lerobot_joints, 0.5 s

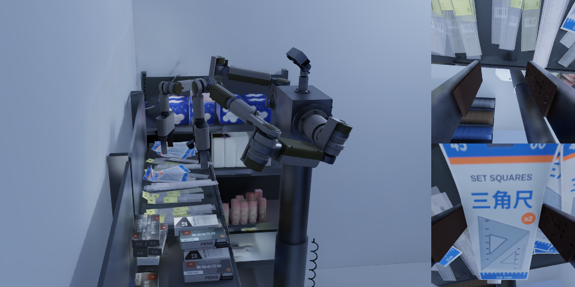R joints 9 77 -63 -82 -95 -110, 589 -184 58, -2 2 -100, -32 -95 -1, 81. L joints -23 58 -93 -115 101 -68, 451 243 153, -7 -3 -100, 8 -100 2, 50. Camera 566 1774 793, -10 -93 -34, -99 11 0
{"right_j1.pos": 8.7, "right_j2.pos": 77.4, "right_j3.pos": -62.8, "right_j4.pos": -81.5, "right_j5.pos": -95.3, "right_j6.pos": -110.4, "right_grip.pos": 96, "left_j1.pos": -23.0, "left_j2.pos": 57.9, "left_j3.pos": -92.7, "left_j4.pos": -114.7, "left_j5.pos": 101.5, "left_j6.pos": -68.2, "left_grip.pos": 60}

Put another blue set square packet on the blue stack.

{"right_j1.pos": 7.8, "right_j2.pos": 59.7, "right_j3.pos": -77.4, "right_j4.pos": -84.0, "right_j5.pos": -94.8, "right_j6.pos": -131.5, "right_grip.pos": 90, "left_j1.pos": -22.7, "left_j2.pos": 58.0, "left_j3.pos": -92.9, "left_j4.pos": -114.6, "left_j5.pos": 101.2, "left_j6.pos": -68.1, "left_grip.pos": 58}
